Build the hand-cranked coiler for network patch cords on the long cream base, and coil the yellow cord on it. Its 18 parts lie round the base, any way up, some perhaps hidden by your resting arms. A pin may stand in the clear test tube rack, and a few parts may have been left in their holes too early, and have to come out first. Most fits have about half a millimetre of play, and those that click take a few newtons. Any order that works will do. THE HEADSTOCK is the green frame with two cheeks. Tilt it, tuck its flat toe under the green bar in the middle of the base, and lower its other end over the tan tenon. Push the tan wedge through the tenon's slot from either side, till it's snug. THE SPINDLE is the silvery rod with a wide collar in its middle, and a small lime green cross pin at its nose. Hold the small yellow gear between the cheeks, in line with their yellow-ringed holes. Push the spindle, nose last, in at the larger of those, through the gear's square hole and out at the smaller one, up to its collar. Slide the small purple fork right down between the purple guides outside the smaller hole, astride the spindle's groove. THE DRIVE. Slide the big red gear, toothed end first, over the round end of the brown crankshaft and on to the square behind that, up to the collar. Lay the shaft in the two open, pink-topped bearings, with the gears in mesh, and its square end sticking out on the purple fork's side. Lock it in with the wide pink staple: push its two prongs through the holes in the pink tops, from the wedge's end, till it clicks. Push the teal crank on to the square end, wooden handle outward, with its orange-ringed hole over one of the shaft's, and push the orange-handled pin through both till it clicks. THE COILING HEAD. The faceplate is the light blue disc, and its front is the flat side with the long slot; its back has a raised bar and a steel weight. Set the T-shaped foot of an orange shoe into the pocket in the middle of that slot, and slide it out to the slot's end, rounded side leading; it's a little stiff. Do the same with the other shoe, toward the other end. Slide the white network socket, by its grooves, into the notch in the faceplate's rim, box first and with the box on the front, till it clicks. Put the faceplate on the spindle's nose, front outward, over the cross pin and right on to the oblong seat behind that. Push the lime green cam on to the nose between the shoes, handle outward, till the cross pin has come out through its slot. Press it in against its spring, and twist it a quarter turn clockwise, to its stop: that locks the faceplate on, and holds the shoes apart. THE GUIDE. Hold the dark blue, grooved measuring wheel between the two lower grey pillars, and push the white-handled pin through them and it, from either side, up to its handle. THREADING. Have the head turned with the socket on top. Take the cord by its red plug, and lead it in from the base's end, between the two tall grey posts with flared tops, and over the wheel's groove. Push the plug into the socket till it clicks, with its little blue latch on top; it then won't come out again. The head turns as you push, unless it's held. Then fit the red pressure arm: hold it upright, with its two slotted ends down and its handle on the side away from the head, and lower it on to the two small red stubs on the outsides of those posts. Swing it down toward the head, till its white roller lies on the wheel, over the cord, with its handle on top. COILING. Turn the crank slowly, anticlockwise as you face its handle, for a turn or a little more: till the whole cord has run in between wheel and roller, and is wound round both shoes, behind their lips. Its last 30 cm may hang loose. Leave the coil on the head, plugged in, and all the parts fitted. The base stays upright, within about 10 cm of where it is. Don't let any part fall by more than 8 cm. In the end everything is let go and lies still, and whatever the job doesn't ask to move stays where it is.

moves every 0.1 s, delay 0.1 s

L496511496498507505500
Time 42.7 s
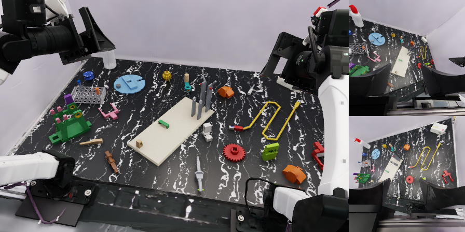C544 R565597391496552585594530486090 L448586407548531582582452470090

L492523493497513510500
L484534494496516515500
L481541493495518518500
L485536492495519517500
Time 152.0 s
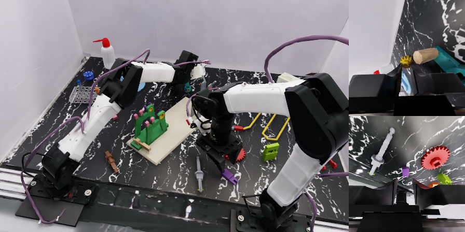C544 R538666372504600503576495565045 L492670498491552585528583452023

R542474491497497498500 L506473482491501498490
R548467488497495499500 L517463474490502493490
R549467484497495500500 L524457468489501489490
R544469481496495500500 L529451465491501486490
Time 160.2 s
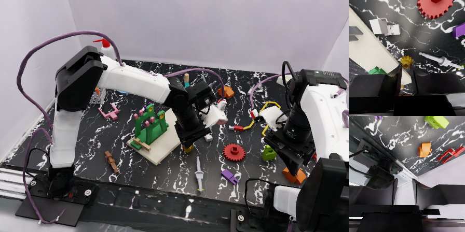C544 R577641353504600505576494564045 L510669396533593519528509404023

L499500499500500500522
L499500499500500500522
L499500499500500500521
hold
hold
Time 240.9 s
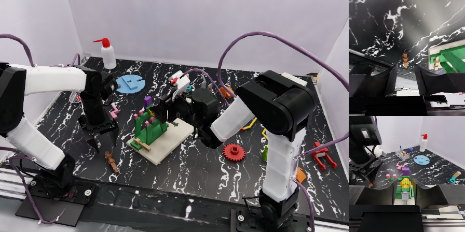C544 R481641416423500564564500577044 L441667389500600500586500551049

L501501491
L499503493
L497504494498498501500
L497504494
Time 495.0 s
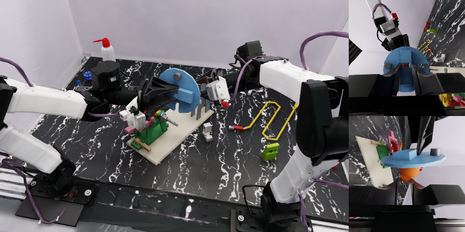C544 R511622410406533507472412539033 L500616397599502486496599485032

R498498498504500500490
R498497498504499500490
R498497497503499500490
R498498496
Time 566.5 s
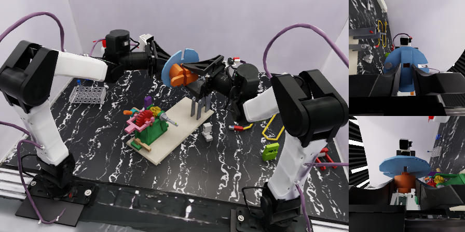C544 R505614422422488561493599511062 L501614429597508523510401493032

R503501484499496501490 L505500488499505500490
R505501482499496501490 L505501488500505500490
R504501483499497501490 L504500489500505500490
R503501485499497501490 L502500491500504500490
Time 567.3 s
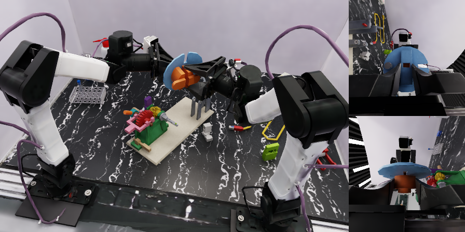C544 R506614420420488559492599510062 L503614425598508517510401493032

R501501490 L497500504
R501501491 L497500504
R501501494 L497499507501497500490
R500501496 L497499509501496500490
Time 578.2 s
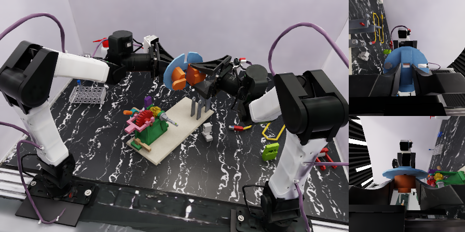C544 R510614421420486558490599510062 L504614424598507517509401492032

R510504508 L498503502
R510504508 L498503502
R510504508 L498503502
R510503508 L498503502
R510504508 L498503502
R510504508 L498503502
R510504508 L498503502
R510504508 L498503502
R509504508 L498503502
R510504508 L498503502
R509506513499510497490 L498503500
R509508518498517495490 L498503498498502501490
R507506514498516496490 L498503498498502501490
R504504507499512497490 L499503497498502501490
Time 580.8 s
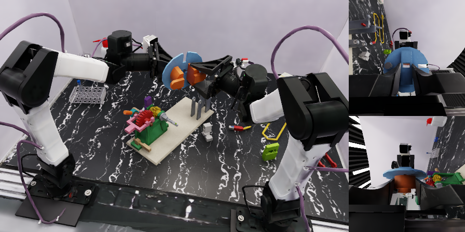C544 R510614422423489563493599510062 L503614425598507517509401492032

R502504504 L501503501
R502503504 L501503502
R502503504 L501503502
R502504504 L501503502
R502503504 L501503502
R502504504 L501503502
R502503504 L501503502
R502504504 L501503502
R502504504 L501503502
R502504504 L501503502
R502504504 L501503502
R502504504 L501503502
R509502511499505500490 L502503497498501501490
R515502517498511503490 L502503493498504501490
R515502517498511503490 L502503493498504501490
R512502513498509503490 L502503494498503501490
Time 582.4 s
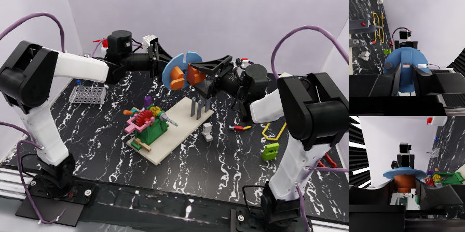C544 R511614422423488563493599510062 L503614425598507516509401492032

R508502509498508503490 L502503494498503501490
R508503508499504502490 L502503494498503500490
R507503507499499501490 L502503494498503500490
R508504510 L502502495
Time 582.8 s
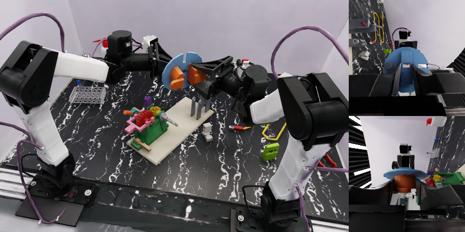C544 R511614422424488564492599509062 L503614424598508516509401493032

R509505514499499499490 L502502495
R510504517500505498490 L501503497
R510503518501510497490 L501502497
R509503514501511498490 L501502496
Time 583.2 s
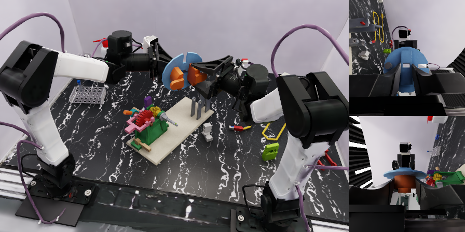C544 R511614422422488561492599508062 L503614424598508516509401493032

R507502511500511499490 L501502497499502500490
R506502509500511500490 L501502496
R504502507500505500490 L502502498499500500490
R502503505500499499490 L502502500
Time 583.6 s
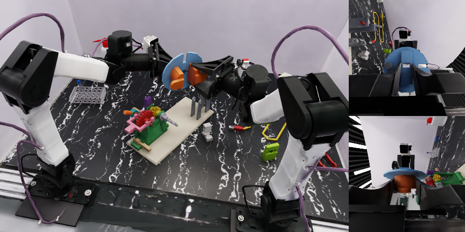C544 R511614422424488564492599509062 L503614424598508516509401493032

R502503505 L502503501
R503503506 L502502501
R503503507 L502502502
R503503507 L502502502
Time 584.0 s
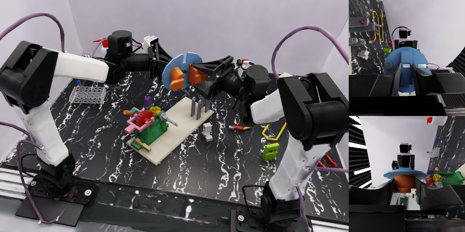C544 R511614421423488563492599509062 L503614424599508515509401493032

R503503507 L502502502
R503503507 L502502502
R503503507 L502502502
R502502506 L502502502
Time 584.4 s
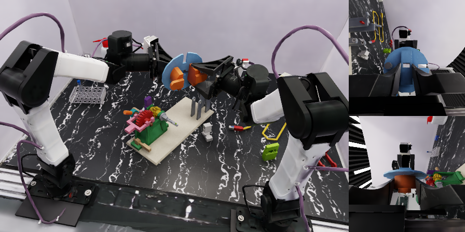C544 R511614422422488562492599509062 L503614424599508515509401493032

R502502505 L502501501
R502500504
R502499503
R501499503 L501499499
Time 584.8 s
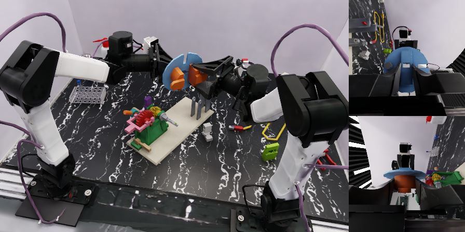C544 R511615422422489561493599508062 L503615425598508516509401494032

R501499503
R501499503
R501500502
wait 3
R509500508499507502490 L500500495500502500490
R516499515498513503490 L499500492500504500490
R516499515498513503490 L499500491500504500490
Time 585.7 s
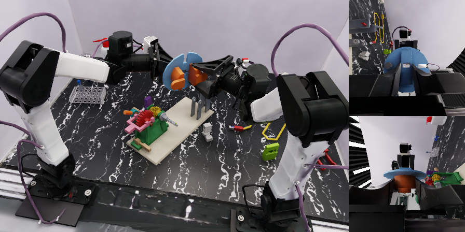C544 R512614423422489562493599509062 L503614425598508517509401493032

R513500511498512504490 L499501491500504500490
R509500507498510504490 L499501492500504501490
R509501506498506504490 L499501492500504501490
R509502505497501503490 L499501492499504501490
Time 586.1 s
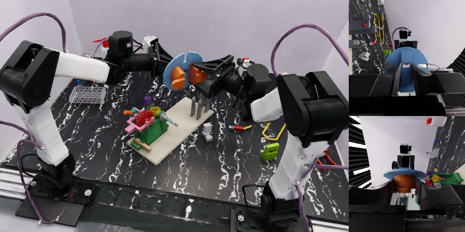C544 R512614423423488563493599510062 L504614425598507517509401493032

R510503507497500502490 L499501492499504501490
R511503510497500501490 L499501492499504501490
R511502512498506500490 L498500493499503500490
R512500514499512499490 L498499493499503500490
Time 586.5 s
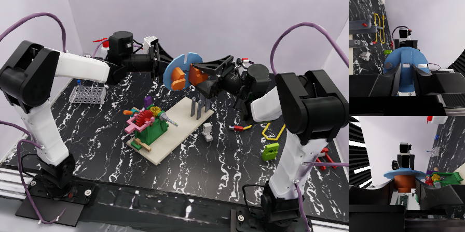C544 R512615423421488560492599509062 L504615425598508517509401493032

R510499510499514500490 L498499493499503500490
R509499508498514501490 L498499493499503500490
R508498506498514502490 L498499494
R507499504498509502490 L499499496499502500490
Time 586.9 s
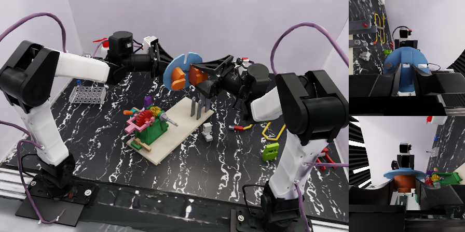C544 R512615423422489561493599510062 L504615425598508517509401493032

R505499502499503501490 L500500498500500500490
R504499501499501501490 L501500500
R504499501
R504499502
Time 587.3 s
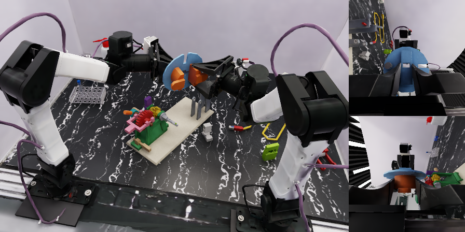C544 R512615422422488561493599510062 L503615425598508516509401493032

R504499502
R504499502
R504499502
R504499502
R504499502
R503499502
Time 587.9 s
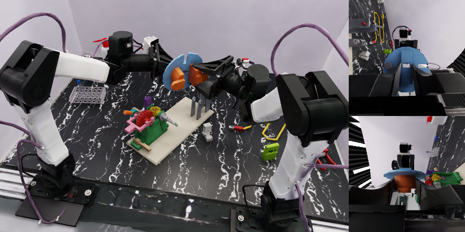C544 R512615422422488561493599510062 L504615425598508516509401493032

R503499502
R503499502
R503499502
R502500502
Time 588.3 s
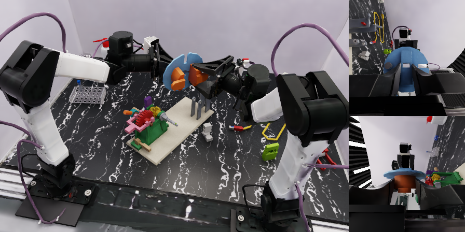C544 R512615422422488561493599509062 L504615425598508516509401493032

hold
hold
hold
R500500501 L500501501500500500520
L500501501500500500520
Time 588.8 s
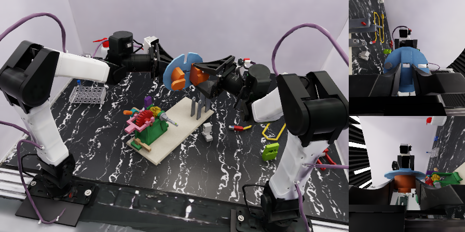C544 R513614423422488562492599509062 L504615425598508516509401493032

L500500501500500500519
R495501496
R490501492500495499490 L503501498
R491501492500495499490 L503501497
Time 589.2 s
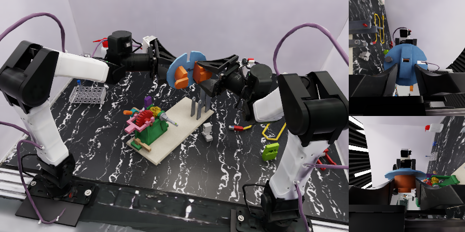C544 R515614425426488566492599510062 L503614425598508518509401494051

R493501493500495499490 L503502498
R493501493500495499490 L502501499
R493501493500495499490 L501501499
R494501494500496499490 L501501499
R496501495500497499490
R499501497
L501501501
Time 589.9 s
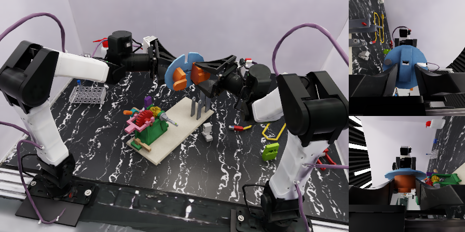C544 R514614424424488563492599509062 L503614425598508516509401494051

L501501502
L501501502
L501501502
L501501502
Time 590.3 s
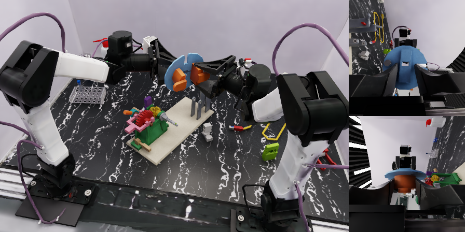C544 R514615423423489563493599509062 L503614425598508516509401494051

L487502505499501501500
L473503508498502502500
L462508513496500504500
L455512519495496506500
L463510513496496505500
L466514505495495506500
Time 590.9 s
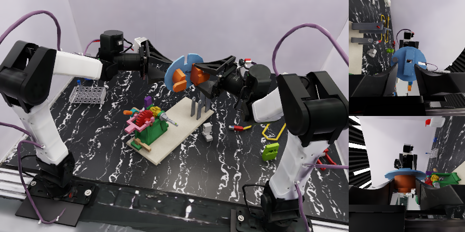C544 R514615423423489563493599509062 L494618430597513519513401500051

L466519500494494506500
L461527500493492508500
L468526499493494506500
L469530498493494506500
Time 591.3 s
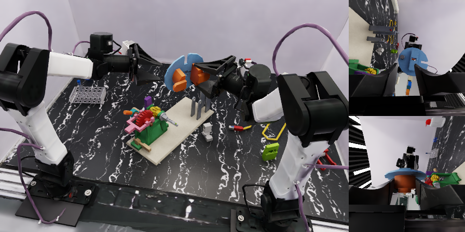C544 R514615423423489563493599509062 L483623433594520526519402507051

L470533496493495506500
L465538495492493507500
L471528496494495505500
L472527492494495505500
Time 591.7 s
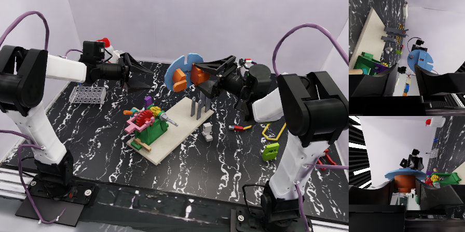C544 R514615423423489563493599509062 L474633434591528531524404517051

L472528489493495505500
L467535486492494505500
L473528488493495504500
L474529488493495503500
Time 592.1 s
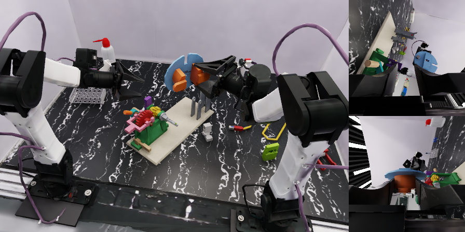C544 R514615423423489563493599509062 L466641432587534534527407525051

L476527487495496503500
L474529487495495503500
L476526487495495503500
L483522489496497502500
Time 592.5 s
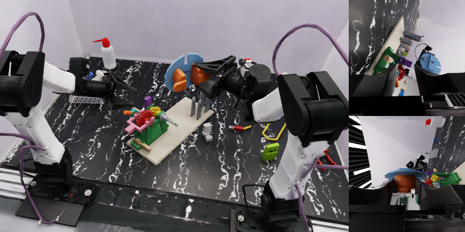C544 R514615423423489563493599509062 L460648430584539537528409532051

L489520490497498501500
L492518491497499500500
L493518492497499500500
L493517495
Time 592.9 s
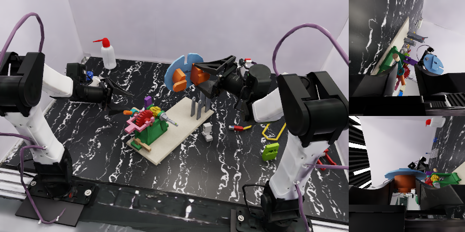C544 R514615423423489563493599509062 L458652428583541537528410534051

L493517495
L494516495498499500500
L494516495
L495513495
